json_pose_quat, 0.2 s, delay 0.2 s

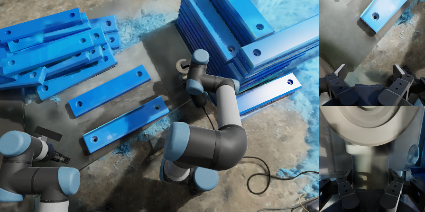R 467 -437 99, -2 1 -100, 3 -100 -1, 62. L 318 279 306, -2 1 -100, -67 -74 1, 85. Camera 66 -71 1209, 30 -13 -94, -39 -92 0
{"right": {"position": [0.467, -0.437, 0.099], "rotation": [0.006, -1.000, -0.017, 0.010], "gripper": 0.062}, "left": {"position": [0.318, 0.279, 0.306], "rotation": [0.001, -0.934, 0.357, 0.012], "gripper": 0.085}}

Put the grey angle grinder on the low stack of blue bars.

{"right": {"position": [0.470, -0.440, 0.107], "rotation": [0.001, -1.000, -0.017, 0.004], "gripper": 0.022}}
